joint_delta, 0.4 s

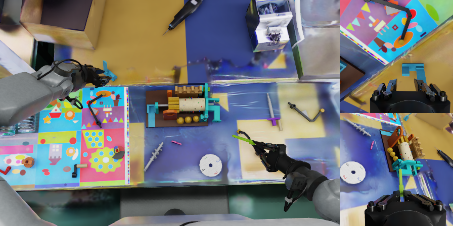R joints 29 -27 -111 133 -2 -4 -11, 287 -256 182, 58 41 -71, 81 -23 54, 10. L joints 147 45 -66 -79 89 -7 -10, 576 251 97, 38 -34 -86, 67 75 0, 40. Camera 136 23 1135, 26 -1 -96, -3 -100 0

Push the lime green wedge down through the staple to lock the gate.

R497556537484382535474490 L500500500500500500500499
